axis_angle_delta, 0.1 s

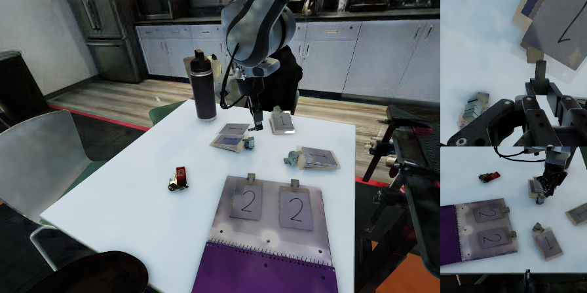R 564 -40 89, -20 0 -98, 43 -90 -9, 20. Camera 403 541 467, 37 -70 -61, -91 -42 -7

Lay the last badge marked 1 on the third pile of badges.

position: 1.8 1.1 -3.2; rotation: 0.43 0.19 -0.88 1.2; gripper: 0.0
